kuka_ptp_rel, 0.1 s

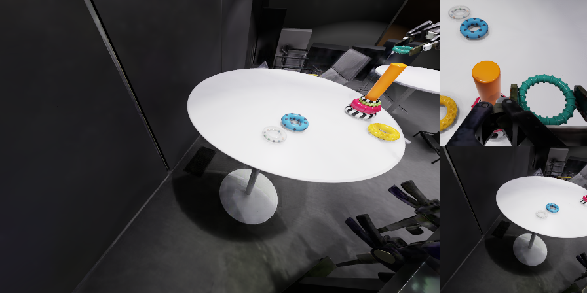R joints -33 45 -21 -75 63 87 50, 602 -349 222, 40 71 -59, 88 -47 3, 65. Camera 351 492 328, 62 -30 -73, -43 -90 1

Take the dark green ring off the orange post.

PTP_REL {A1 0.03, A2 1.53, A3 0.51, A4 -1.45, A5 1.46, A6 3.21, A7 -0.95}
GRIP(45.0)
